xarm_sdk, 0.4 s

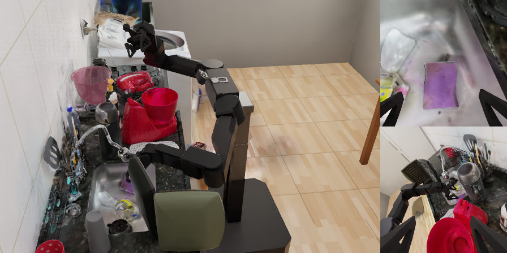R 509 -92 531, 24 89 -38, 75 -42 -51, 74. L 577 283 110, 47 -29 -84, -40 -91 10, 99. Base. Camera 548 1698 1317, -14 -81 -56, -99 16 0
right.set_servo_cartesian([509.1, -92.5, 530.6, -126.9, -50.6, 15.3])
right.set_gripper_position(631)
left.set_servo_cartesian([577.1, 283.3, 110.5, 173.5, -32.8, -20.0])
left.set_gripper_position(843)
base.move(0.0, 0.0, 0.0)

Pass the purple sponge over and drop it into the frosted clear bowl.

right.set_servo_cartesian([509.0, -92.7, 530.5, -126.9, -50.5, 15.3])
right.set_gripper_position(637)
left.set_servo_cartesian([580.4, 283.2, 100.5, 172.6, -32.4, -19.8])
left.set_gripper_position(850)
